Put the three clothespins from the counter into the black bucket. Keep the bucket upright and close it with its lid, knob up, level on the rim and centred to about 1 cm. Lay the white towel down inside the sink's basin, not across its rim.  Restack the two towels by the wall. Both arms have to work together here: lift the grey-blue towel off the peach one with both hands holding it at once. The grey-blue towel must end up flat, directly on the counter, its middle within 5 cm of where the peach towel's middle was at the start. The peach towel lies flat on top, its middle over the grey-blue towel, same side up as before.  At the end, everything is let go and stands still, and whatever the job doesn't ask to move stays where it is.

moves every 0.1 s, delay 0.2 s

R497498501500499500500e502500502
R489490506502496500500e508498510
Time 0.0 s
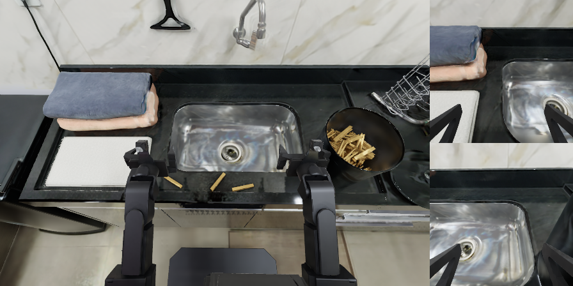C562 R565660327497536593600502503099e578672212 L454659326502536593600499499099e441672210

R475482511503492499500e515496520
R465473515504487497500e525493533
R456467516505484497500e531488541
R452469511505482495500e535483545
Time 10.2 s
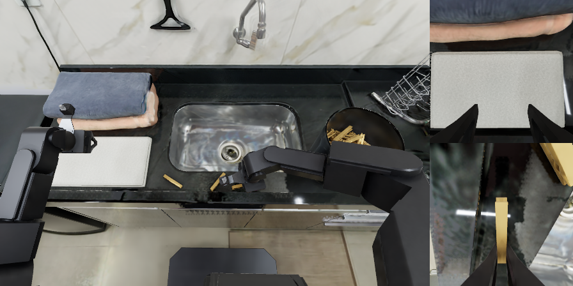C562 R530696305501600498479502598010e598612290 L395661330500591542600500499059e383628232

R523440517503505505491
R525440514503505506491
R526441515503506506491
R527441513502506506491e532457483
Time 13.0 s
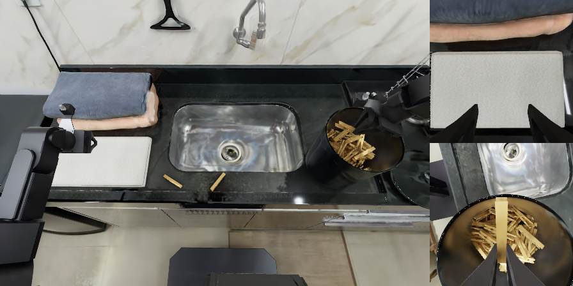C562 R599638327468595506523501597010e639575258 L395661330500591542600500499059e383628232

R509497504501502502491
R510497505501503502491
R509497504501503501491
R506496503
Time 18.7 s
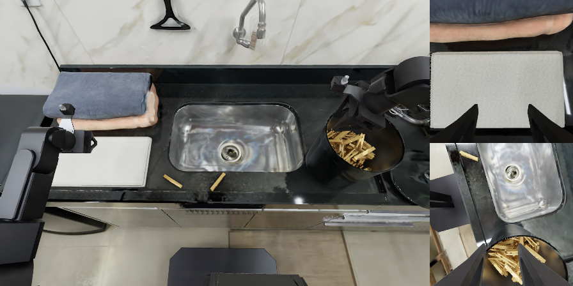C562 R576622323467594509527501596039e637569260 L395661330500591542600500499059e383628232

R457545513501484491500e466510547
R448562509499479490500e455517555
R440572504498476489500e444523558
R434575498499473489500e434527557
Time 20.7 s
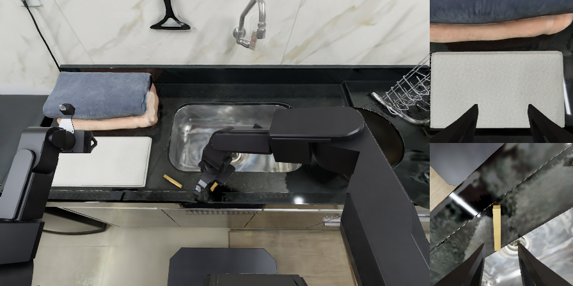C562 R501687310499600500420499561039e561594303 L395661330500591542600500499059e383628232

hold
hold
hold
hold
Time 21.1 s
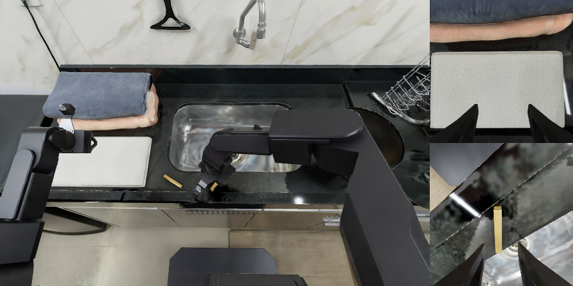C562 R502688309499600499421500561039e561595303 L395661330500591542600500499059e383628232

hold
R501503499
R502507498
R503513497
R504516497
R503516498
R502514499
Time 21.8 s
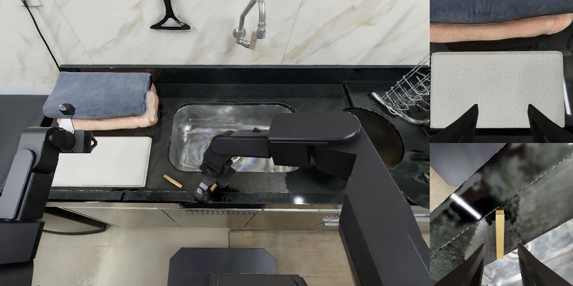C562 R502691308499600499420500560039e561597303 L395661330500591542600500499059e383628232

R501510501
R499507501
R498504501
R498501500
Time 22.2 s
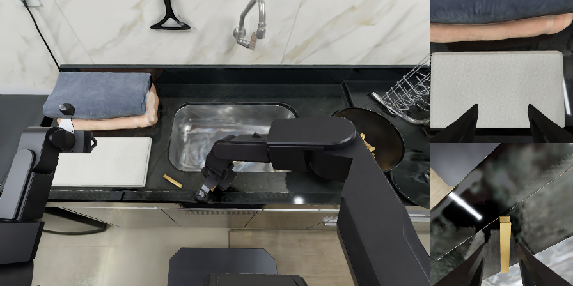C562 R504697308500600499421500561039e561601302 L395661330500591542600500499059e383628232

R497500499500499500461
R497499499500499500461
R497499499501499500476
R496499499501500500491
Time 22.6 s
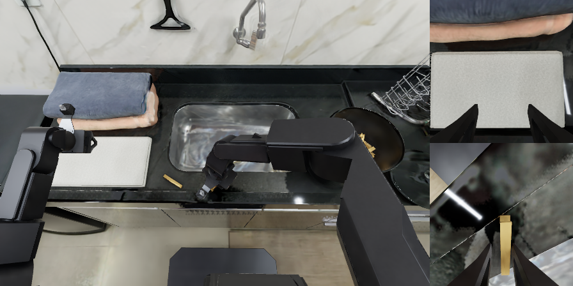C562 R504697309500600499421501562017e561601302 L395661330500591542600500499059e383628232

R496499498500499500491
R497499498500499500491
R498493498
R500487500
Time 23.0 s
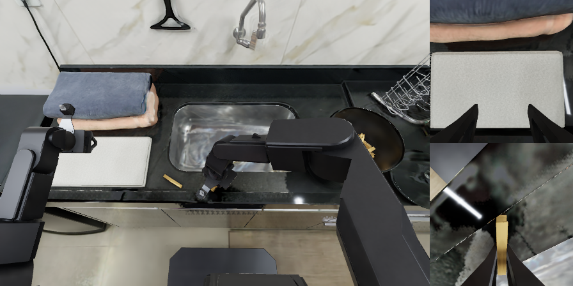C562 R504697309500600500421500561010e560601302 L395661330500591542600500499059e383628232

R507475502500503501491
R513463506500504502491
R527455510500507503491
R534454512501510503491
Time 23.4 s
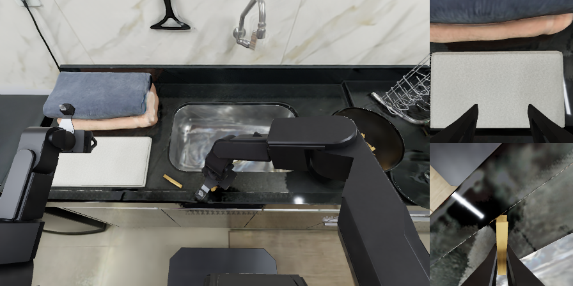C562 R505693308501600499423502563010e563599302 L395661330500591542600500499059e383628232

R539454513501511504491
R539454512501511504491
R539454512501512504491
R539454512501512504491
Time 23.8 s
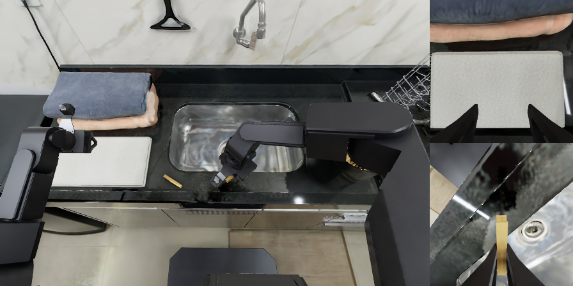C562 R520678311498600497433501574010e580588301 L395661330500591542600500499059e383628232

R540455513501512503491
R540455512501512503491
R540455512502511503491
R541455512502512503491
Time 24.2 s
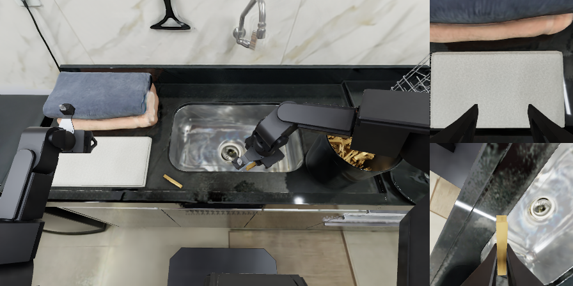C562 R536663315495600496448500585010e598576295 L395661330500591542600500499059e383628232

R541456512501512503491
R542457511501512503491
R545461512501514502491
R547464513501515502491
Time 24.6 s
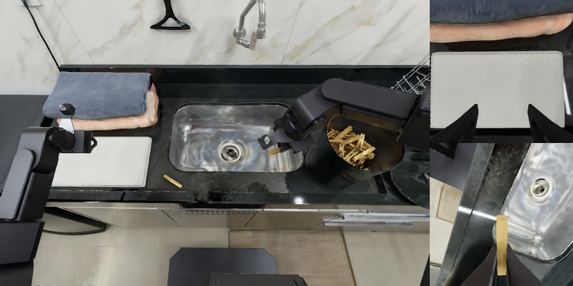C562 R551647318490599497462499592010e612566286 L395661330500591542600500499059e383628232

R544475515502514502491
R542484514502514502491
R537490510501513502491
R537492511501513502491
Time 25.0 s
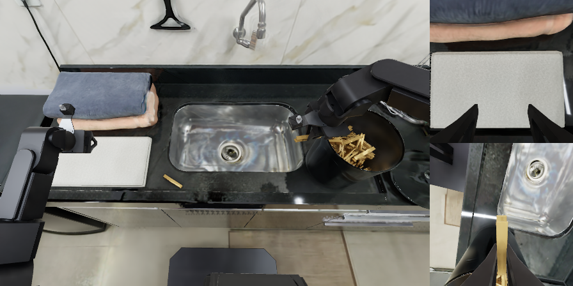C562 R567637322487599499478499598010e622560276 L395661330500591542600500499059e383628232

R538494512501513502491
R540496512500514503491
R541497511500515503491
R542498511501515502491
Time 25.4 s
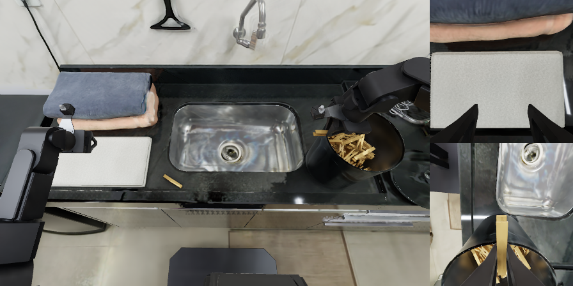C562 R581637325485599500494499600010e627560271 L395661330500591542600500499059e383628232

R538499509500514503491
R526499506500510502491
R522499505500508501491
R520500503500506502491e507507494
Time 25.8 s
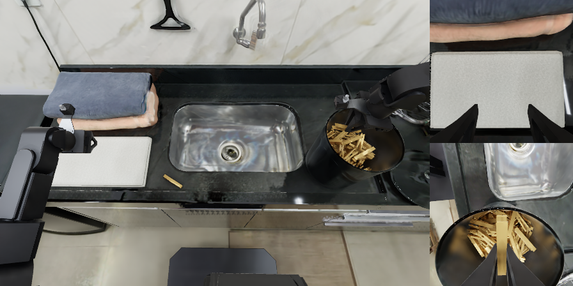C562 R594637328482598503511499599010e631561266 L395661330500591542600500499059e383628232

R521500504500507502491e507508493
R518501504500507502491
R512497504501506502491
R510497504501505502491
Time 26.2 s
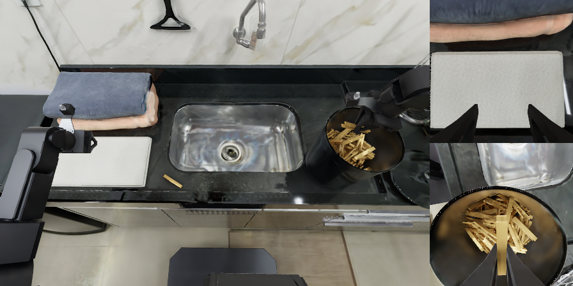C562 R601638329482598503518501598010e632563265 L395661330500591542600500499059e383628232

R508497502501503502491
R508498502501503502491
R509498502501503502491
R511498502500504501491
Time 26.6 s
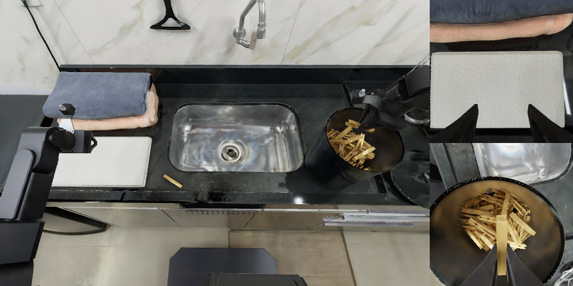C562 R604638330481598504522500597010e633564265 L395661330500591542600500499059e383628232

R510498502500504501491
R506498501501503501491
R504499500
R503499499
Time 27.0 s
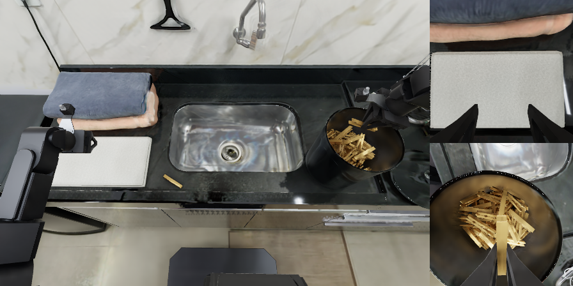C562 R606638331481598504525501597010e633564264 L395661330500591542600500499059e383628232

R502499499
R502499499
R502499498
R502499499
hold
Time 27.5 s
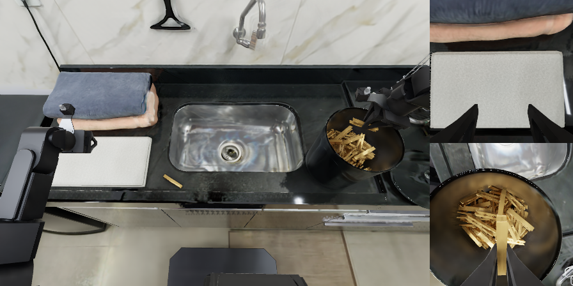C562 R607638331481598505526500596010e633564264 L395661330500591542600500499059e383628232

hold
hold
hold
hold
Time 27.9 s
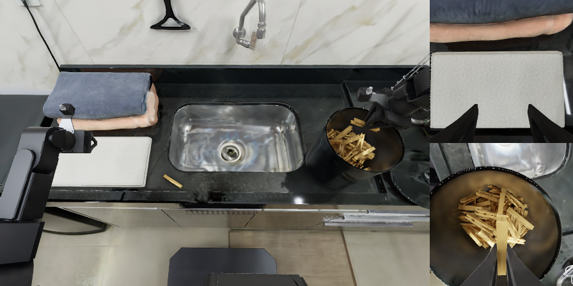C562 R607637331480598505527500596010e634564264 L395661330500591542600500499059e383628232

R499508500
R499516500
R500529498
R499534499
R498527499
R498524500
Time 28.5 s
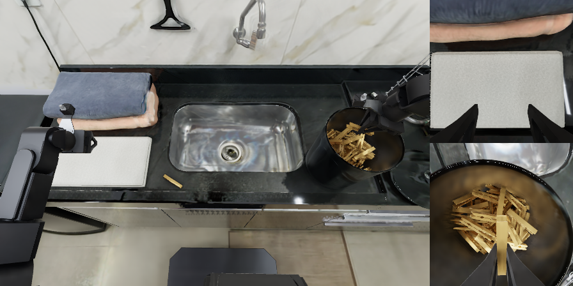C562 R607645331480598506527500596010e634568264 L395661330500591542600500499059e383628232

R497524503
R497522501
R497514502
R499503505
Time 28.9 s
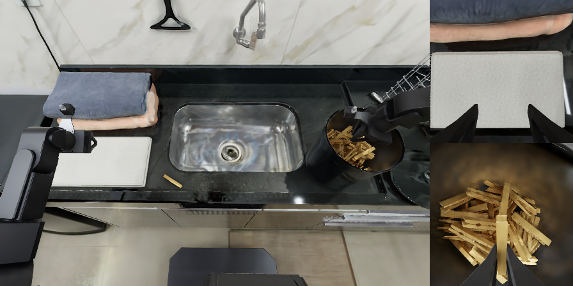C562 R607656330479598505527501596010e634573266 L395661330500591542600500499059e383628232

R499500505
R499500503500499500531
R498500503500499500531
R498500503500500499525
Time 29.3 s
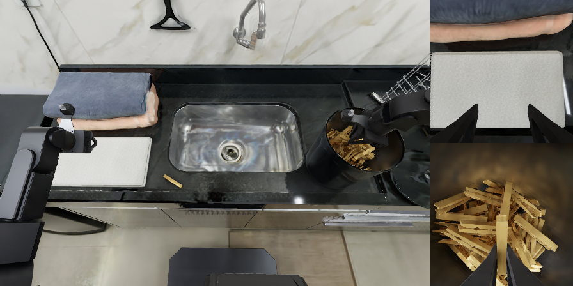C562 R607658330479598505527501596012e633574267 L395661330500591542600500499059e383628232

R498501503500500499506
R498500502
hold
hold
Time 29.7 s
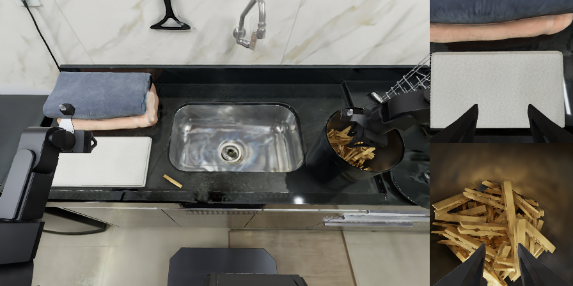C562 R607658330480598505527501596039e633574267 L395661330500591542600500499059e383628232

R500492500
R500484500
R498465501
R498450502
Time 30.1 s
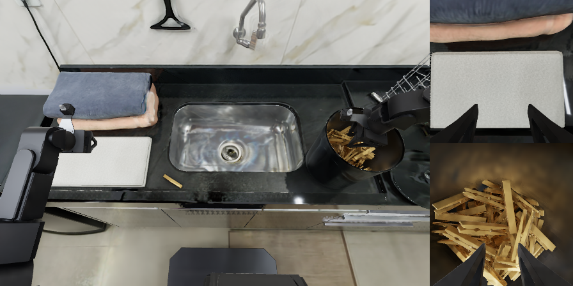C562 R607658330480598504527502596039e633573267 L395661330500591542600500499059e383628232

R487447500
R478455495
R464463490
R456466489
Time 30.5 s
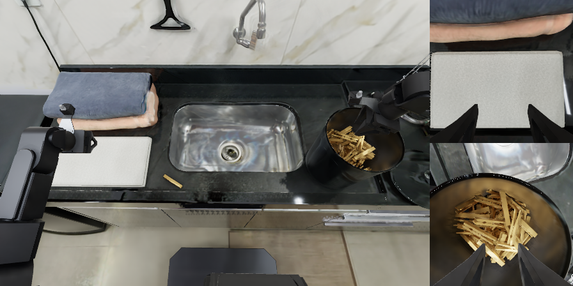C562 R603641332480598505529501596039e633566265 L395661330500591542600500499059e383628232

R453467488501496500500
R452468489501495500500
R463476491500496500500
R476484493500496500500
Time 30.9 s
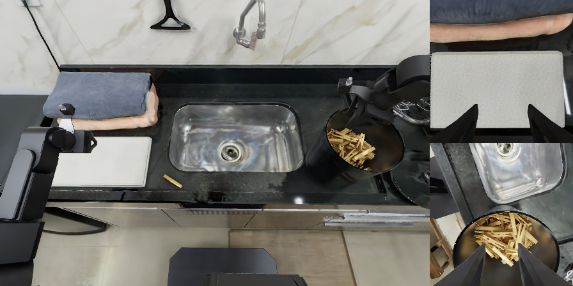C562 R589628329480598506530501595039e632559264 L395661330500591542600500499059e383628232

R490493495e500500499
R496495497e502502498
R495496498
R498501496
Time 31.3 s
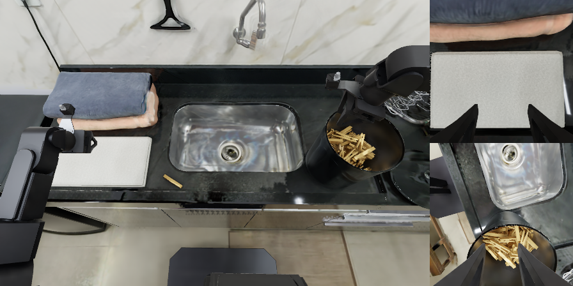C562 R581623328481598505528500596039e630556265 L395661330500591542600500499059e383628232

R498501496
R498500496
R498500497
hold
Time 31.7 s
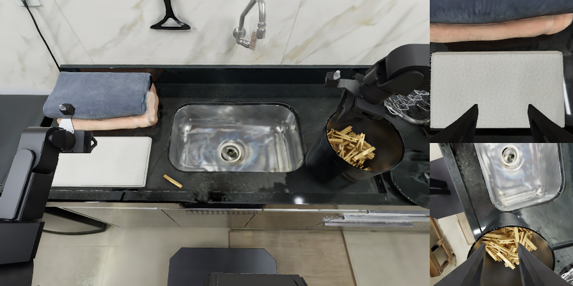C562 R580622328480598505527500596039e630556265 L395661330500591542600500499059e383628232

hold
hold
R498502501e499501502
R491509506500502498500e494503510
R479520513500503496500e485507522
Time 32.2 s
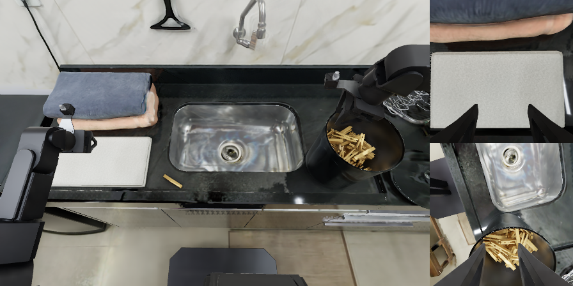C562 R580622327480598505526501596039e630556265 L395661330500591542600500499059e383628232

R462531518499501496500e474512535
R447540520499500496500e464518544
R440549522501502495500e457525547
R432555519502503496500e450533548
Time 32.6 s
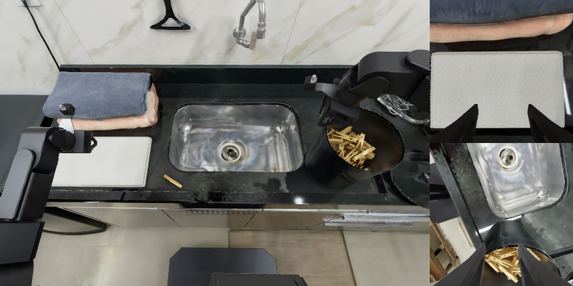C562 R570632332483598505532501595039e624561274 L395661330500591542600500499059e383628232

R421560512502502498500e443541546
R410563504503501500500e437549541
R403563494503502502500e433556534
R399560482502503504500e431559525
